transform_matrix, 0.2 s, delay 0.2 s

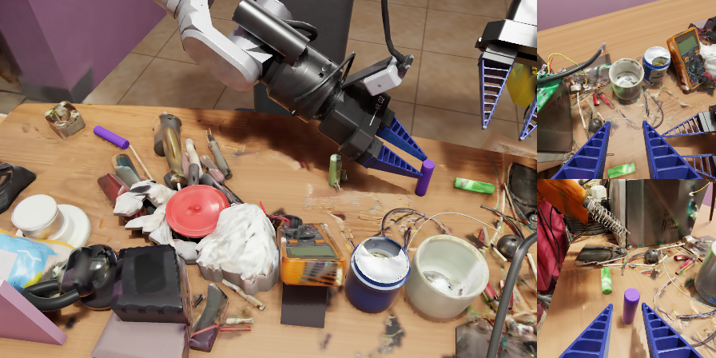R 266 167 56, 30 89 -35, 95 -31 1, 34. L 304 229 170, 74 -29 -61, -36 -93 0, 38. Camera 674 4 501, -63 -8 -78, -11 99 -1
right matrix: 0.103 0.949 0.297 0.266 0.338 -0.315 0.887 0.167 0.936 0.009 -0.353 0.056; gripper: 0.034
left matrix: 0.567 -0.363 0.739 0.304 -0.221 -0.932 -0.289 0.229 0.794 0.001 -0.608 0.170; gripper: 0.038

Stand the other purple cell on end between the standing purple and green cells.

right matrix: 0.148 0.967 0.206 0.261 0.576 -0.254 0.777 0.130 0.804 0.003 -0.595 0.081; gripper: 0.039
left matrix: 0.566 -0.364 0.739 0.304 -0.221 -0.931 -0.290 0.229 0.794 0.001 -0.608 0.170; gripper: 0.039
